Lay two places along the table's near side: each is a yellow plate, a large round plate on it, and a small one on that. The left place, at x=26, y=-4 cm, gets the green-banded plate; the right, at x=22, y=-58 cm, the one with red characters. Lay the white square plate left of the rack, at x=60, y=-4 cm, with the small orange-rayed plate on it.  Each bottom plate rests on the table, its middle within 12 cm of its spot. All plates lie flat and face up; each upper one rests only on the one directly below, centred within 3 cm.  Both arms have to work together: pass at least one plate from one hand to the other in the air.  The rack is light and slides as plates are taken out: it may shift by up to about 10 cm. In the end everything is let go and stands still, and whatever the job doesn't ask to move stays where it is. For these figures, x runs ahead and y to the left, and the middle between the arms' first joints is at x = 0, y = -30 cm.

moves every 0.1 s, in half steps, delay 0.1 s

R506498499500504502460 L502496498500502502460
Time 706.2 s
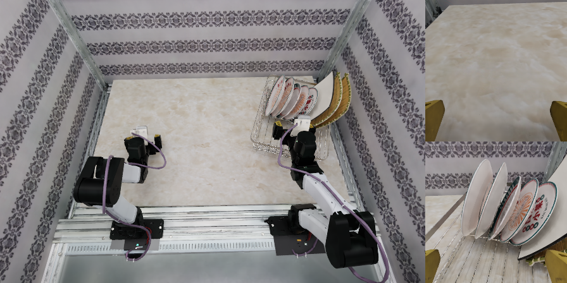C560 R570691378507522597600502492093 L423722385487544589599503513093

R512496500499506506460 L505490497499504504460
R527492498496514511460 L508478491501508508460
R539484497497522518469 L513464486502512513469
R557474498496534526479 L520446479503520519478
R569460498499542530494 L529442473500526524494
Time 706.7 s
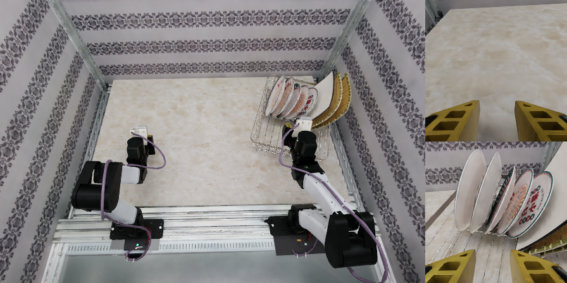C560 R573693378511528595599505487026 L423719384487543589599506512026

R578460497500548535500 L536440466497532530500
R583472492498548538500 L541444462492534533500
R575484491496546536500 L541450460490536537500
R568490491497542532500 L541450462490536537500
R555498499496534526500 L540438466492536537500
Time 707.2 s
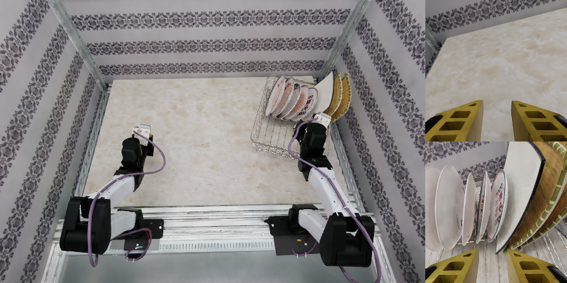C560 R586688378529534589590523462023 L429706377495539592597522496023

R550502505496528522500 L542426469494538537500
R540502515500520514500 L544420467496540538500
R532498524503514509500 L545422463493540539500
R524494528503510505500 L546424459493540539500
R519482532508506503500 L546422457493542541500
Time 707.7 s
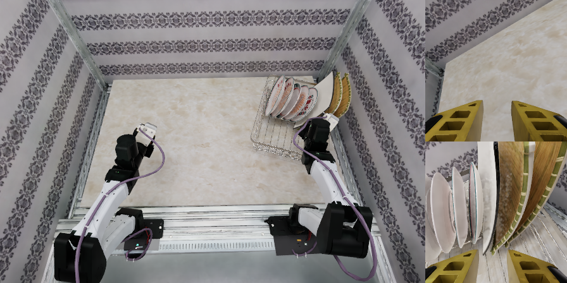C560 R594694380536544582581529449023 L435691371506540592588542476023

R516466527514504502500 L542426456496540538500
R512460522516504501500 L540430458496538536500
R509460520516502501500 L533444463497532530500
R505462517514502500500 L528452468498526526500
R505464517512502500500 L521464475499520520500
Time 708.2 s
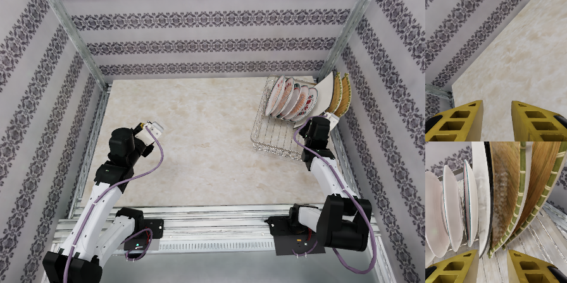C560 R595695381537544581580529448023 L442678365516544589571558459023

R505466517512502500500 L516470478500516514500
R506470515510502502500 L511474486501510508500
R505482509508502501500 L508474489504508503500
R504492503 L507472493506506501500
R500500500 L507470495506506499500
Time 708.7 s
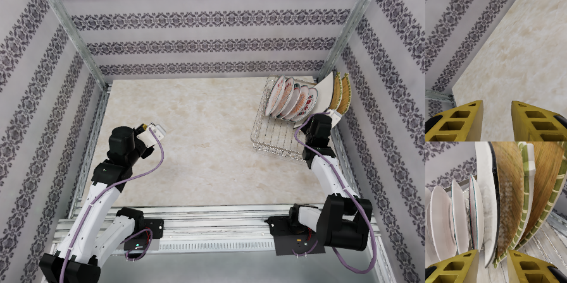C560 R596690383538540583580532449023 L443678362518548586564561453023

L507468495506506499500
L507468495506506499500
L507470497506504499500
L505482497506502499500
L502494498
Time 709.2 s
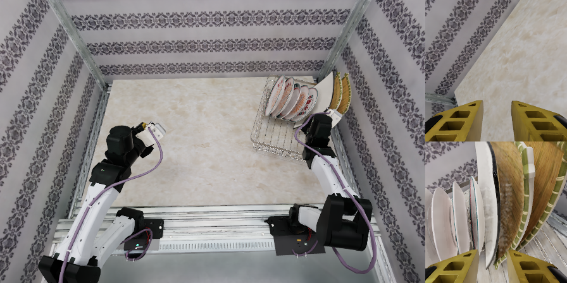C560 R596690383538540584579532449023 L444674362519546587563562453023

R498504500
hold
L500504502
L500504502
L500504502
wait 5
R512504512
R522508524502502500500
R526510535
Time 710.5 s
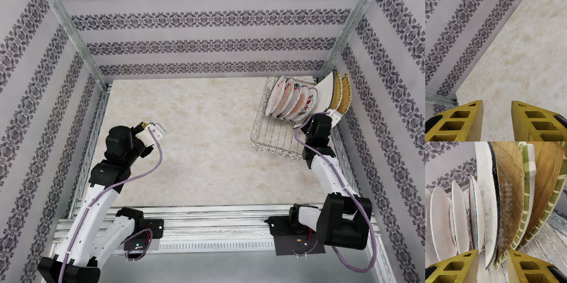C560 R597691384538541583579532448023 L444674361520545587563562454023

R523500541
R514482535508498499500
R512476535511496498500
R511478530509496497500
R511484528506498499500
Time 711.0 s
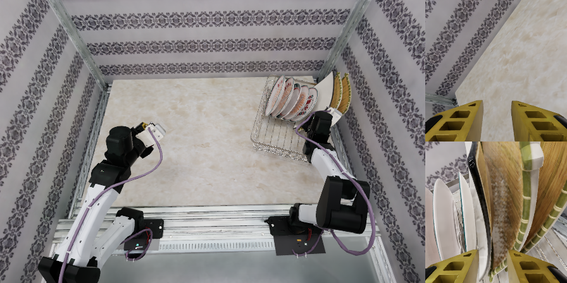C560 R600696389539542582578532446023 L444674361520545587563562453023

R510488526504498499500
R510486524507498497500
R509486520507498497500
R509484518505498497500
R507484517505498497500
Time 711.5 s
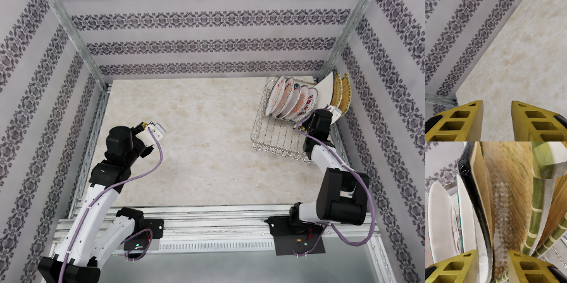C560 R602697392539542582578533446023 L444674362520545587563562454023

R507482515505496497500
R508484514505498497500
R508484512
R508484512
R508484510
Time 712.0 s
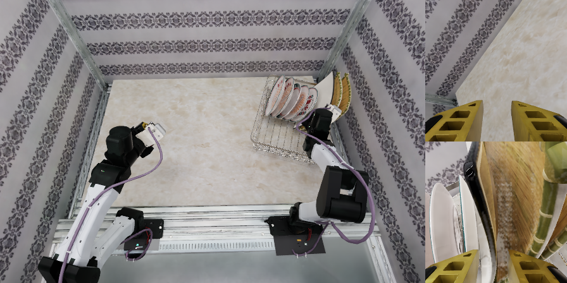C560 R601697393538541583578534447023 L444674362520545587563562454023

R508484510
R509486508
R508488503
R508494499501500496477
R511496498500500498477
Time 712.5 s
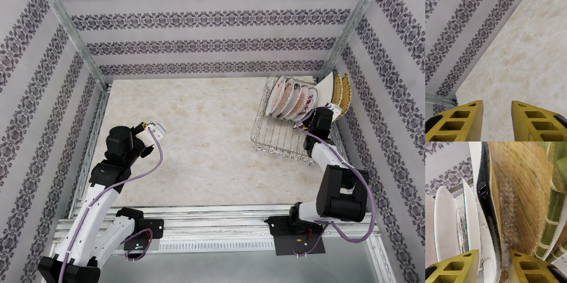C560 R602696394538540583579534448015 L444674362520545587563562454023

R504498499500500498493
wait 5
R506476501506502499496
R509452506513502498496
R517422507517502495496
R525392506521502494496
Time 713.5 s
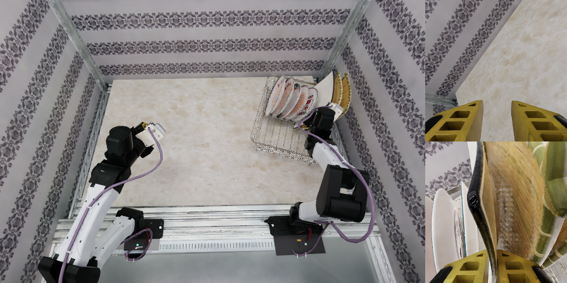C560 R603695394537540584579533449004 L444674362520545587563562454023

R534364502524502492496
R539340497526504490496
R533352496528504489496
R536342490526506488496
R539338486524506488497
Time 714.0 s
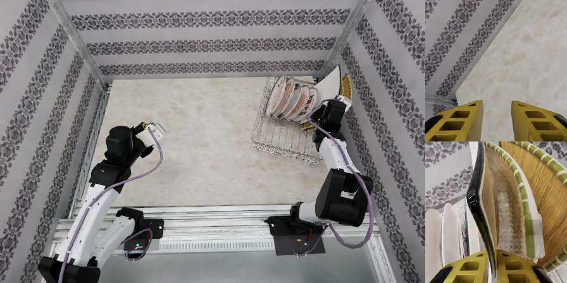C560 R607686395536541583580531449004 L444674362520545587563562454023

R530358489522504490497
R531354485522502488497
R530352481518500489497
R528348478514498490497
R528344476512498490497
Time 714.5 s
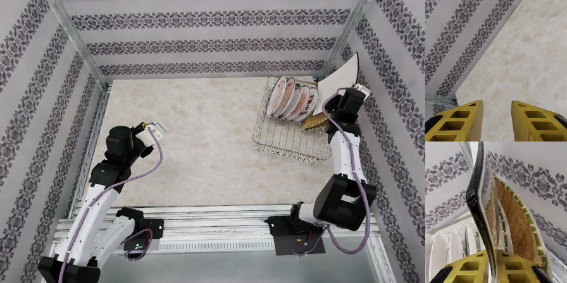C560 R615669394540538583580530448004 L444674362520545587563562454023

R518360477512496490497
R507384481507494493497
R484396487506490499497
R466392494508488503497
R443380500511484506497
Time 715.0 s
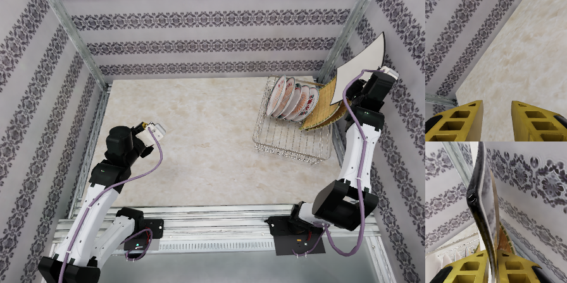C560 R621647390545534583579528446004 L444674362520545587563562454023

R425372501513482508497
R404376504516482513497
R389384505515480519497
R378402503514482525497
R374414503511484528497
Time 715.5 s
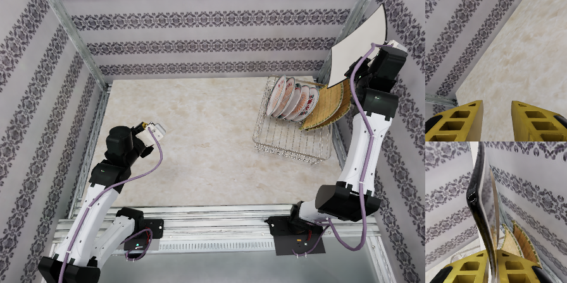C560 R608624391535531588583533456004 L444674362520545587563562454023

R380442500509488530497
R393460498507492530497
R406474494507496528497
R440480494506500521497
R438482493508500522497
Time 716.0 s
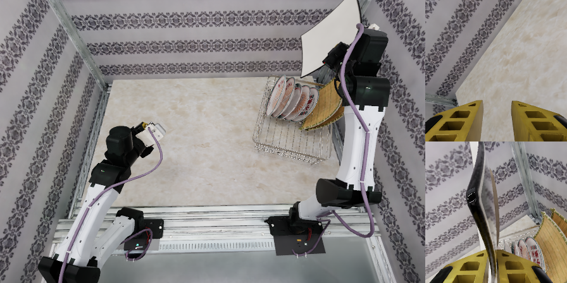C560 R588616393521533592583543465004 L444674362520545587563562454023

R432482496510500524497
R417480498512498526497
R429476500512496522497
R433484501512498522497
R435490501512500524497
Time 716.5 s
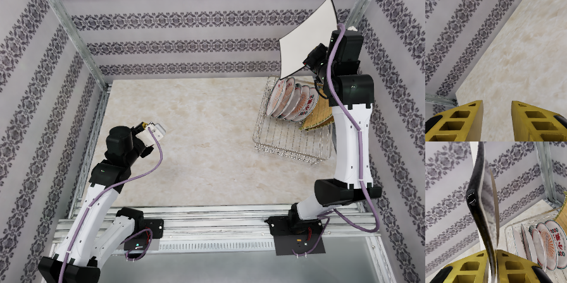C560 R573618394512538592580551468004 L444674362520545587563562454023

R425500501512500526497
R435500503510498522497
R437500503512500524497
R439494502516502525497
R428502506516500527497
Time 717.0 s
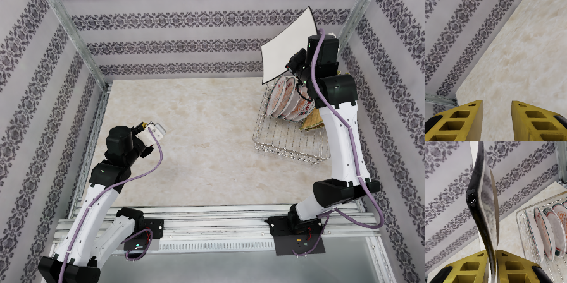C560 R560625395506543590576556468004 L444674362520545587563562454023

R441492500516498525497
R443484498518500527497
R441484500520500528497
R429494502517500529497
R440488498518498527497
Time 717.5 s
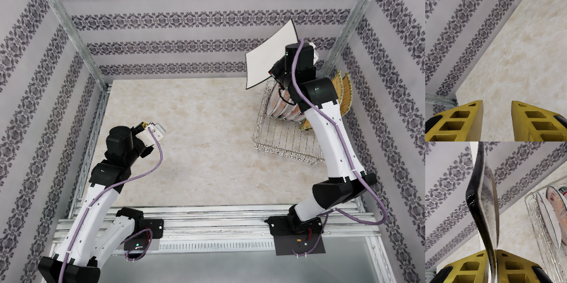C560 R549635397500547588572561467004 L444674362520545587563562454023

R443486498518500527497
R443490502517500529497
R431500502515498531497
R439490500516498527497
R438492504515498529497
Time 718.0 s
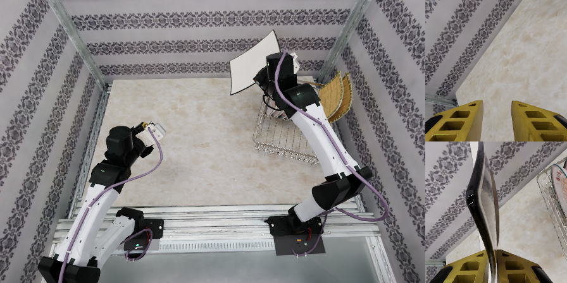C560 R537643398493549587568566468004 L444674362520545587563562454023

R436500509515498529497
R425514511513498531497
R436508507510498526497
R433512511509498528497
R431514514509496528497
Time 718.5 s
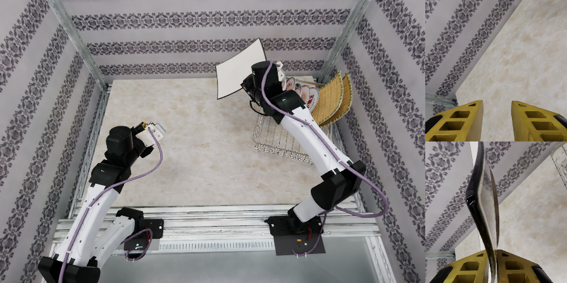C560 R528650399487549586562572469004 L444674362520545587563562454023

R418524514509494530497
R429516510508494526497
R425516509507494528497
R423516509507494530497
R413520511509492532497
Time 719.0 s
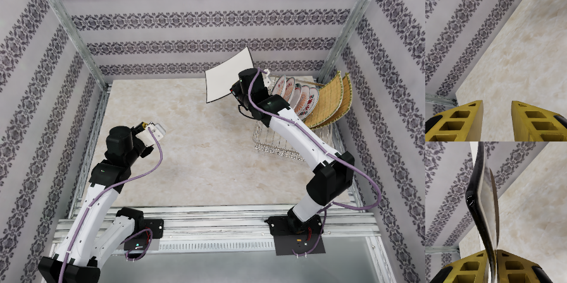C560 R518659401482549585557576469004 L444674362520545587563562454023

R426514508507492530497
R422516507505492529497
R420516506505492529497
R409518509507492532497
R422512503507492530497
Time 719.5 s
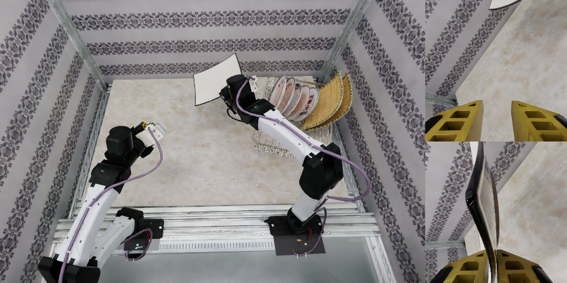C560 R508668404475549583552580468004 L444674362520545587563562454023

R420516503505492529497
R418514504505492531497
R409516509506490534497
R422506505507490530497
R418506502507490530497
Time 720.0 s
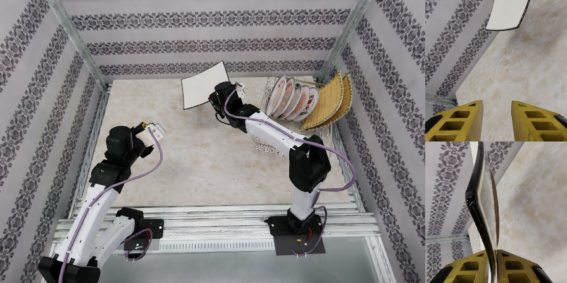C560 R496679406468549581546583468004 L444674362520545587563562454023

R414504504507490532497
R403510508506490534497
R416500504507490530497
R412492503507490530497
R407476508510490534497
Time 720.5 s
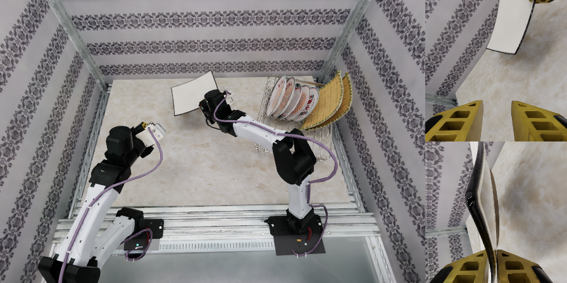C560 R487691408463550578542584466004 L444674362520545587563562454023

R394470514514490539497
R409460511514492537497
R410468507512492535497
R407474508512490537497
R396478515512490539497
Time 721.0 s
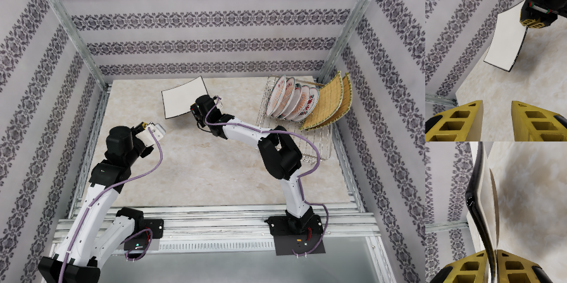C560 R475700410457548576536587466004 L444674362520545587563562454023

R412470507512490535497
R416480502511490530497
R417486500511490530497
R414488505513492533497
R422502503511492530497
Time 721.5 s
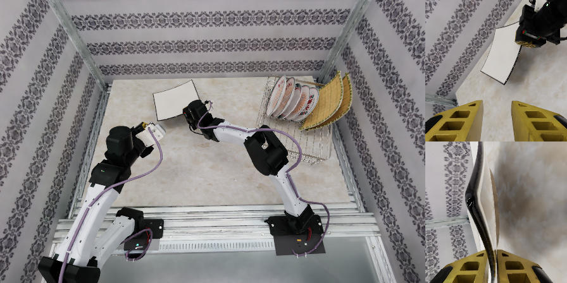C560 R465710413451545575531589467004 L444674362520545587563562453023

R436508497510492526497
R448486495510492524497
R456476496510494524497
R460474495510494522497
R461476493509494520497
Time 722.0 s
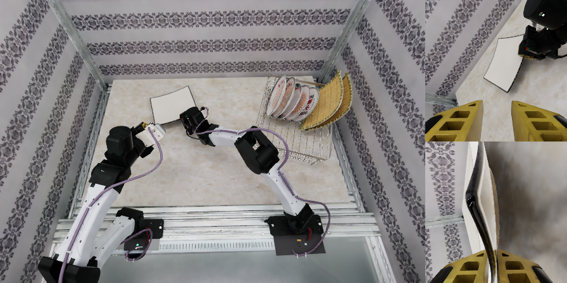C560 R461720413449544574528590467004 L444674362520545587563562453023

R463484492507494517497
R468490488506494515497
R468494486504494515497
R470498485502494513497
R472502485502494513497
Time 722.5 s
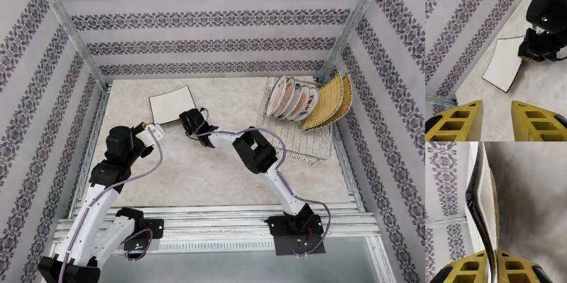C560 R460721414448540575526591469004 L444674362520545587563562453023

R472506483500494510497
R475512481499494508497
R475516479499494508497
R477514480497494508497
R477512480497494506497
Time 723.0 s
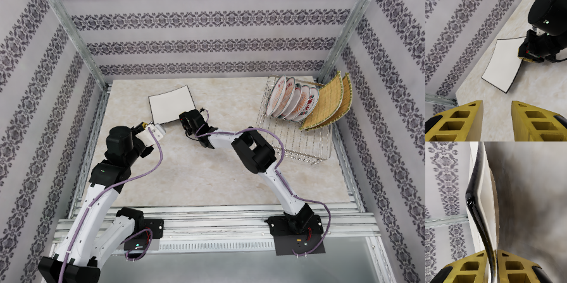C560 R460722415447538576524592470004 L444674362520545587563562453023

R477512478497494506497
R477512478497494506497
R477512478497494506497
R477512478495494505497
R481510479495494503497
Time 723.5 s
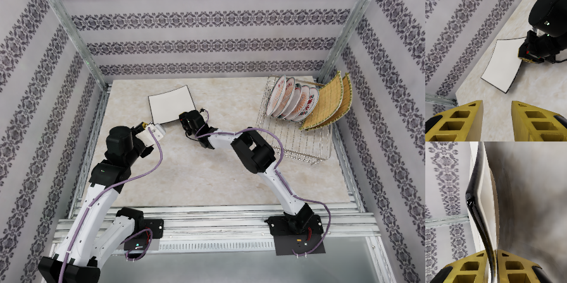C560 R459723415447537576523593470004 L444674362520545587563562453023

R485508481496496501497
R490508486
R497508493
R504508499
R506506501
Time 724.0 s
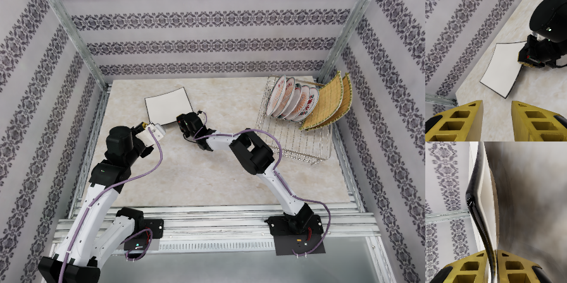C560 R456723412445537575522593470004 L444674362520545587563562453023

R506506501
R506506501
R506506501
R506506501
R504506501
R502506498
R502506498
R502506498
R503512496498498498514
R503516494497498495512
R510524488495498493509
R517524485495502493500
R529520475495502493500
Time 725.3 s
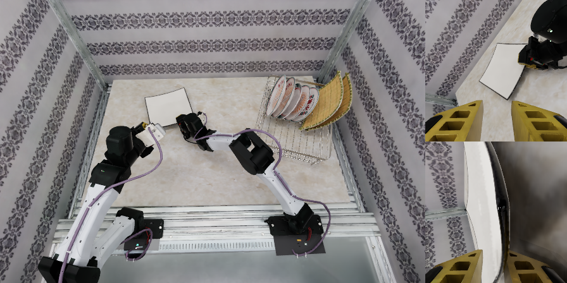C560 R456726411444539573523592468016 L444674362520545587563562453023

R536502468497504493500
R548496456497504493500
R553488452497504493500
R561474454499506492507
R564460456502508490507
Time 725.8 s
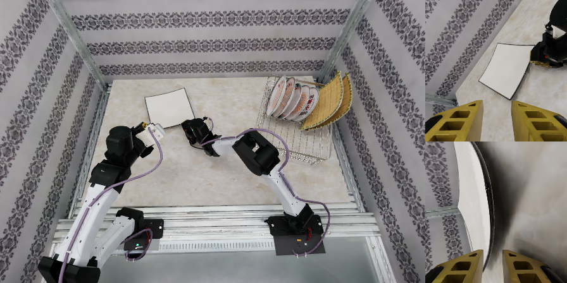C560 R464727404444541572525591467017 L444674362520545587563562453023

R582442459505510485500
R593422465509512481500
R609396478514516476500
R617380490517518472500
R630382498518520467500
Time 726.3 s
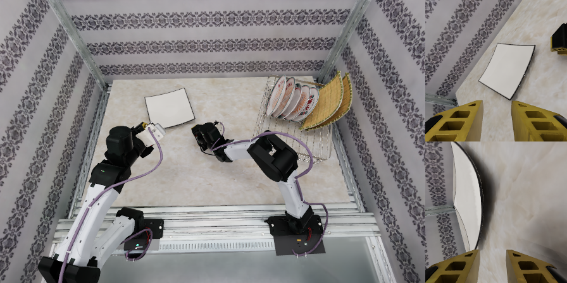C560 R477719393448547571532588465022 L444674362520545587563562453023

R642398500515522460500
R649416497512522455500
R649426493508522453500
R639440492506520454500
R630450490505520456500
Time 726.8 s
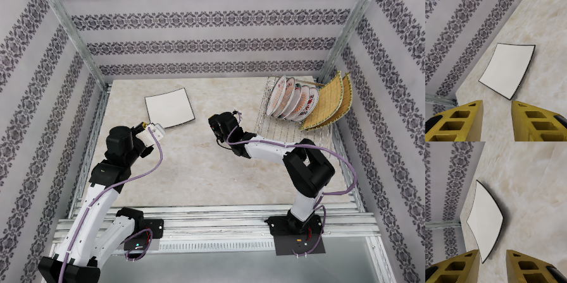C560 R498699392462548579541585468022 L444674362520545587563562453023

R620460488505518458500
R591478489504514464500
R593474490504514466500
R599470491504514466500
R614460487506516465500
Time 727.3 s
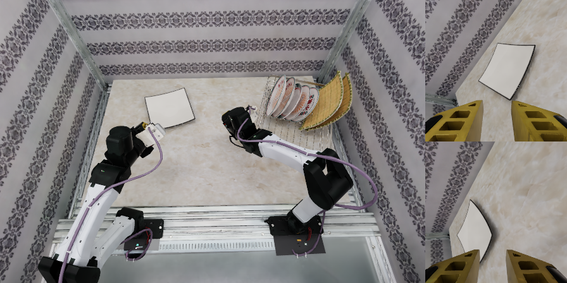C560 R512693390474552581552578466022 L444674362520545587563562453023

R593462492507514471500
R591466487507514471500
R598474484505514468500
R615472483504516464500
R623466483506518465500
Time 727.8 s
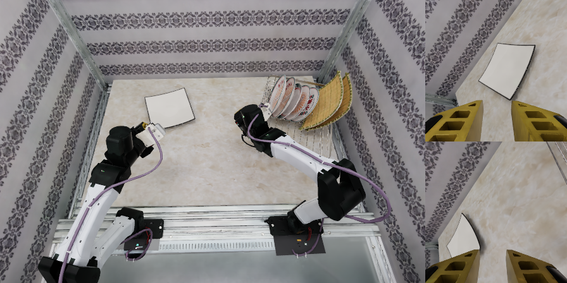C560 R526688389484553583559573465022 L444674362520545587563562453023

R623468481508516463500
R622476476506516463500
R622482476504516462500
R617482478504514464500
R618484476504514464500
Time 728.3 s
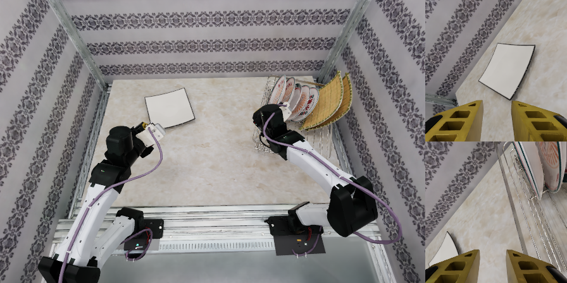C560 R543685387497552586565566463022 L444674362520545587563562453023

R616488473504514464500
R612488475504512464500
R610490474504510466500
R576488481505506472500
R572486484504504474500
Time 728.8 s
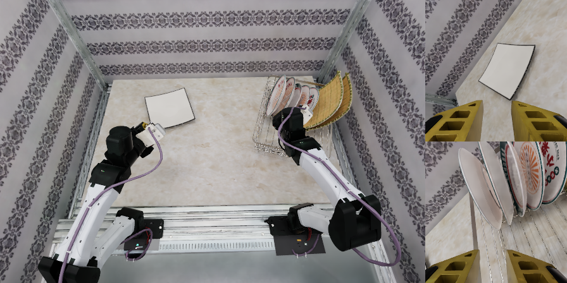C560 R565685384514550585571555456022 L444674362520545587563562453023

R573484486506504475500
R594484486509508473500
R569478488510506477500
R564476491512502478500
R570476494512502476500
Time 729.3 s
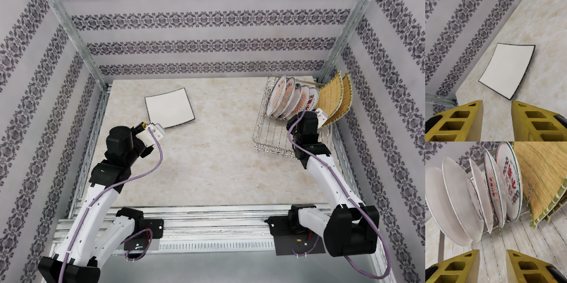C560 R579688381523549584575547452022 L444674362520545587563562453023

R593480490513506474500
R566476493510504477500
R562474496512500476500
R565472499513500474500
R578478497513504474500
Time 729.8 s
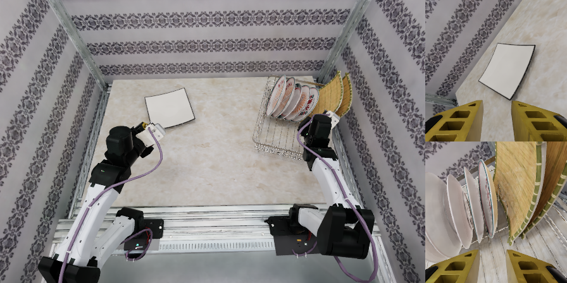C560 R591689380529546584577541450022 L444674362520545587563562453023

R575480503510504475500
R557482510510500477500
R547488512508500479500
R537488508507500481500
R529486511507500485500
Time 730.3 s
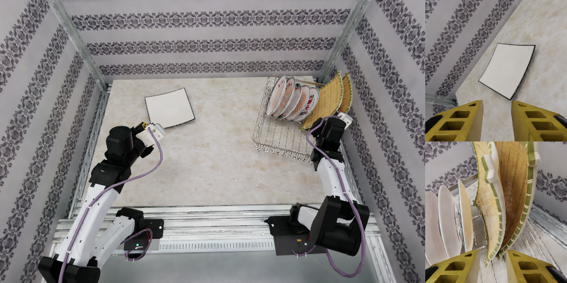C560 R604690380537541584578535449022 L444674362520545587563562453023

R524486514506500487500
R522488516506500489500
R522486514506502489500
R522482516506502489500
R519480518506502489500
